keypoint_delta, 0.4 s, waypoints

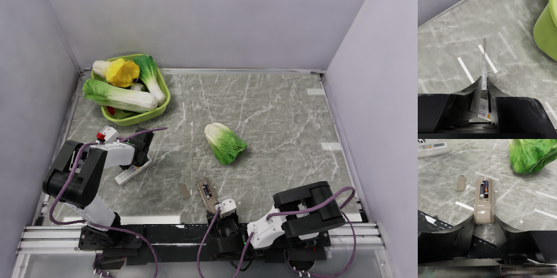R 49 951 283, -38 32 87, 92 0 40, 49. L -316 940 470, -70 59 39, 51 3 86, 14. Camera 969, 2 86 51, 100 -3 0

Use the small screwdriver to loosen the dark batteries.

R500500500509500504490500495 L491516501479475495494477518
